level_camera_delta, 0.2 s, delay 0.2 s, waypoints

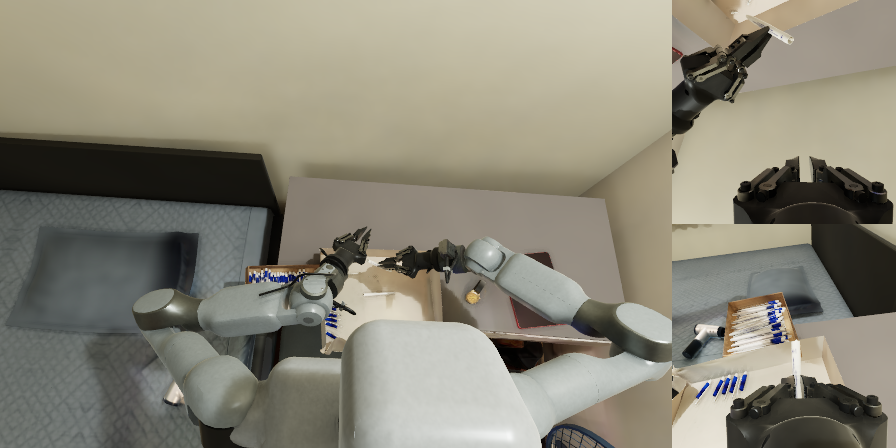R 139 1113 302, -82 57 7, 13 7 99, 9. L 90 955 355, 50 48 72, -85 13 50, 13. Camera 1289, 1 93 36, 100 -1 0

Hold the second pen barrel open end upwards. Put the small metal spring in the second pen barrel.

R500520478501494484491 L502509499499505504501
